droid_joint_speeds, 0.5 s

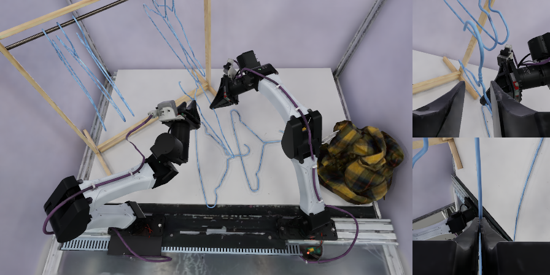R joints 23 133 128 -53 -49 34, 414 31 192, 0 83 -56, 7 -56 -82, 3. L joints -51 68 38 48 -49 -9, 320 108 323, 98 -2 19, -9 -92 37, 31. Camera -160 16 962, 49 4 -87, 3 -100 -3

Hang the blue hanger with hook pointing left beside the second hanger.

[0.00, 0.00, 0.00, 0.01, -0.01, 0.00, 1.00, 0.09, 0.08, 0.09, -0.03, 0.08, -0.04, 0.63]
